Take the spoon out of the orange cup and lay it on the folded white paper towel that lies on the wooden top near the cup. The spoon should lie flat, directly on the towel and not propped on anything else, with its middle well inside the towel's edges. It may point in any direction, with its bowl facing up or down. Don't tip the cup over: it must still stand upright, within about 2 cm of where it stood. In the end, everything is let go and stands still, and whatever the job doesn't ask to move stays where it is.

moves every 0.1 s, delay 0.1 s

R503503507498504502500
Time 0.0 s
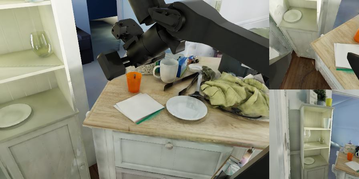C532 R493557373446566553571502570087

R506506515496508504500
R510512527492515507492
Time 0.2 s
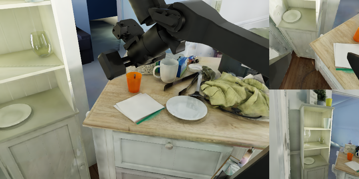C532 R494559376448566554575505566087

R513515535490519510492
R517520545487524513493
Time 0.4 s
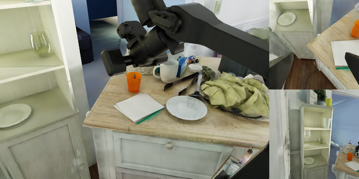C532 R497562383451566556582514555076

R518522550486527516500
R518524553485528518491
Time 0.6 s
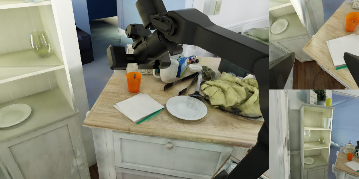C532 R501566393455567559589528536069

R517524552485528519500
R517524552484529521490
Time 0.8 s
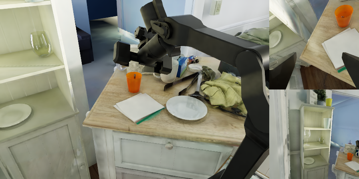C532 R504572404458568560590542515063

R516524552483529524500
R513525551481529527492
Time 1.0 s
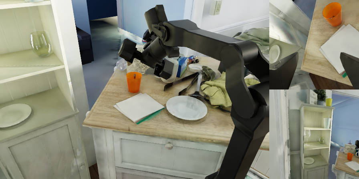C532 R507577414460569560583556491056

R512525551480530528500
R507523545479530529500
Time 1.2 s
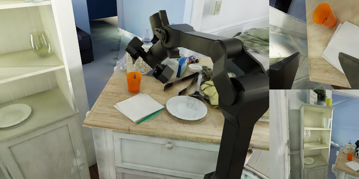C532 R510583425460570559566567465053

R504523539479530530500
R500518529481526527500
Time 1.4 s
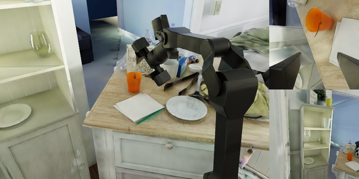C532 R511588433458571557542571443055

R498515520483521523500
R496509512487515517500
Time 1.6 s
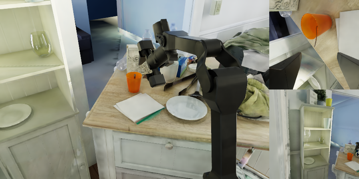C532 R511591437456571556520568429055

R496506508490511512500
R497501504495505506500
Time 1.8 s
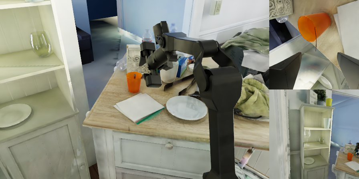C532 R510593439455571554508564423055

hold
hold
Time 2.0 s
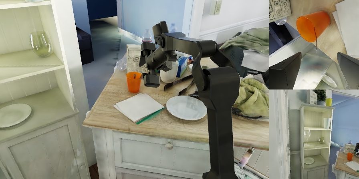C532 R510593439454571553506562422055

hold
hold
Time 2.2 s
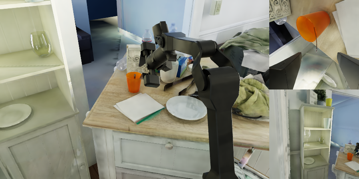C532 R510593439454571553506563422055

R498505504501501500492
R496509509502501501492
R494515514502501501483
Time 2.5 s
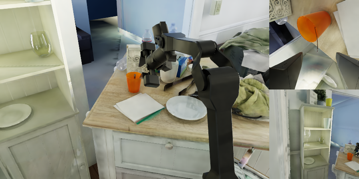C532 R509594441454570555506564423043

R491518516503501501491
R490516514502501501492
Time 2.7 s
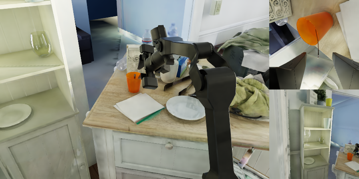C532 R508598444454569556505565424027

R491513511501500500505
R494509507
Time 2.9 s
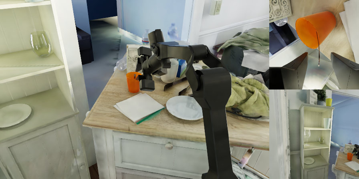C532 R506601446454568557504566425030

R495506506
R497503504
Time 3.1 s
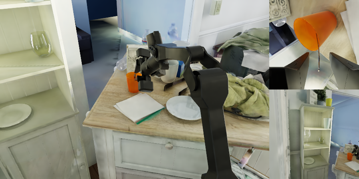C532 R505603447454568557505566425031

R498502502
R499501501500499500469
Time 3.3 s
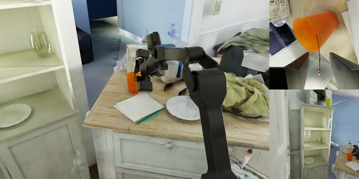C532 R504603448454568557505566425031

R500500501500500500469
R500499500500500500483
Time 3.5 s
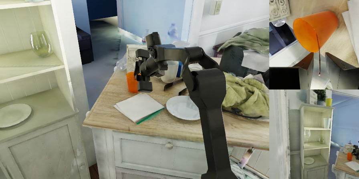C532 R504603448454568557505566425001

hold
hold
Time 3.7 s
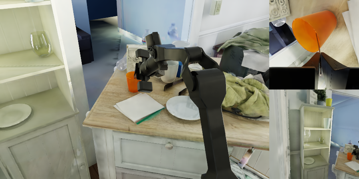C532 R504603448454568557505566425001

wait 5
R500496500
R500491499
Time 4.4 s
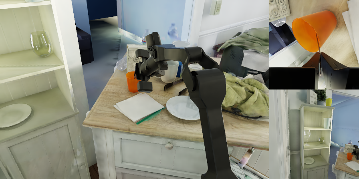C532 R504603448454568557505566425001

R500483499501498500500
R499479498502497498500
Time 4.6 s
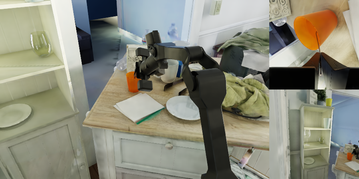C532 R504600448454568556505566425001

R500481494508490492500
R501484490514484487500
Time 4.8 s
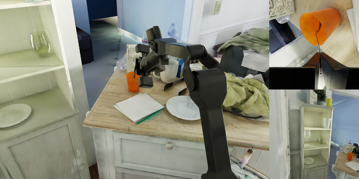C532 R504596447453568557511568428001

R501485488518479482500
R502484487520478480500
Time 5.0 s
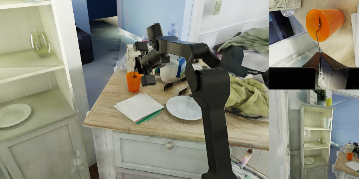C532 R505593445453566558530574440001

R503483486521477479500
R505485486521477478500
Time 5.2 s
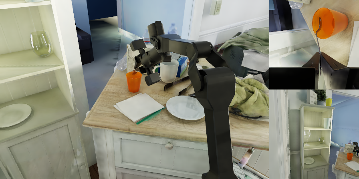C532 R505589442452564560549576458001

R507491480521478478500
R508497473521479478500
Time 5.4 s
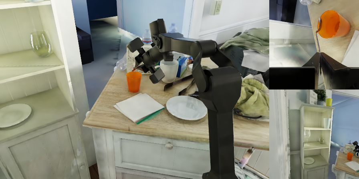C532 R507587438452562562566572478001

R509506468521479478500
R510511467521479477500
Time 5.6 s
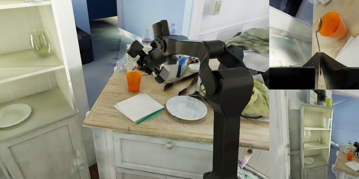C532 R508587432451560563577563499001

R511513468522479477500
R511512469522480477500
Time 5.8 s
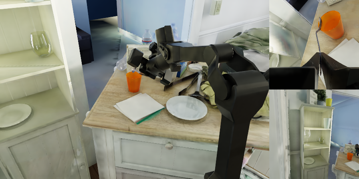C532 R510590425451558565585549520001

R511517473522481476500
R511522476522482476500
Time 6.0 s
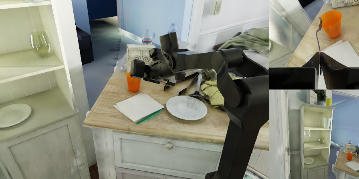C532 R513592420451556567587531539001

R512529486522482475500
R512534495521483475500
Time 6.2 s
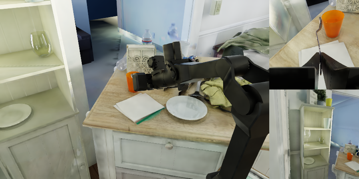C532 R515598416451553569585509553001

R510531501519486477500
R508527504516488480500
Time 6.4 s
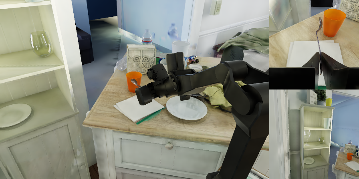C532 R517604416452552571578487562001

R504521503509494489500
R501518501503498496500
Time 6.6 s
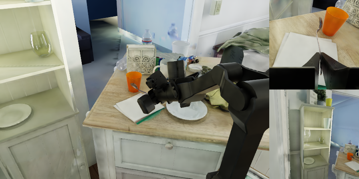C532 R519609417453550572572474565001

R500510500
R501504500
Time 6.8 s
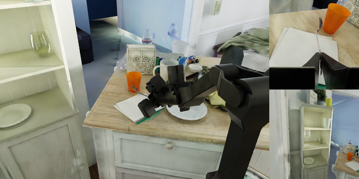C532 R518611417453551572573475564001

hold
hold
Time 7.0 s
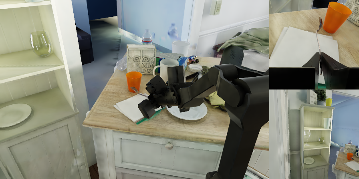C532 R519611417453551572573475564001

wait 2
R500506500
R501512500
R501519500
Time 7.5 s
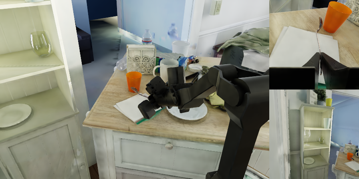C532 R519613417453550572573475564001

R501522500500499499500
R501518500
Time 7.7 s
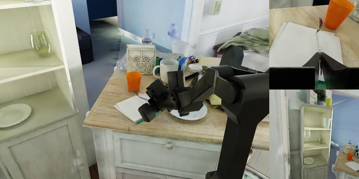C532 R519617417453550572572475564001

R501514500
R501509500
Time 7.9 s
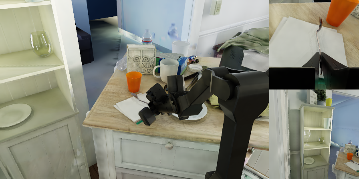C532 R519620417453551572572474565001

R501507500
R500503500
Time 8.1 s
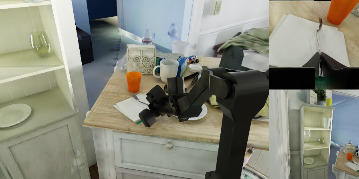C532 R519621417453551572572474565001

hold
hold
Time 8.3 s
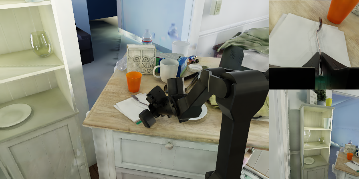C532 R519622417453550572572474565001

hold
R500501500501500500520
